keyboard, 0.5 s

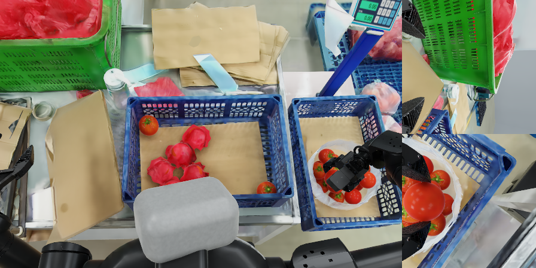R 473 1205 328, -7 100 -3, -63 -2 78, 64. L -487 888 356, 33 26 91, 94 -1 -34, 92. Camera 1397, 1 92 38, 100 -1 0

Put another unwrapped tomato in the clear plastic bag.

R> f31 w1 x3
